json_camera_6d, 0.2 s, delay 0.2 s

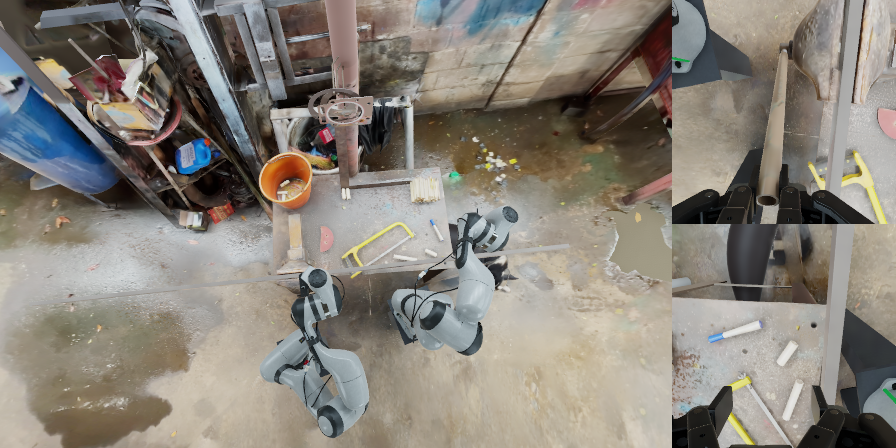R 590 60 1618, -15 28 95, 10 96 -26, 70. L -45 291 1553, 5 29 96, -14 -95 29, 18. Camera 1889, -6 -28 -96
{"right": {"position": [0.590, 0.060, 1.618], "rotation": [0.984, -0.054, 0.167, 0.098, 0.960, -0.263], "gripper": 0.070}, "left": {"position": [-0.045, 0.291, 1.553], "rotation": [-0.988, 0.152, 0.005, -0.144, -0.945, 0.292], "gripper": 0.018}}

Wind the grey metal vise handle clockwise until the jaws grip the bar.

{"right": {"position": [0.590, 0.060, 1.618], "rotation": [0.984, -0.054, 0.168, 0.098, 0.960, -0.263], "gripper": 0.070}, "left": {"position": [0.013, 0.298, 1.591], "rotation": [-0.990, 0.137, 0.019, -0.127, -0.956, 0.264], "gripper": 0.000}}
